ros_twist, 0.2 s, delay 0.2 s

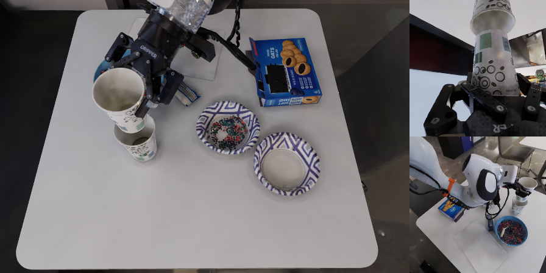R 753 -342 216, 55 -63 -55, 75 66 -1, 82. Camera 1069 -230 669, -45 5 -89, 12 99 0

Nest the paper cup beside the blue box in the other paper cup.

twist: {linear: {x: 0.002, y: 0.003, z: -0.003}, angular: {x: 0.00, y: 0.00, z: 0.00}}
gripper: {position: 0.083}
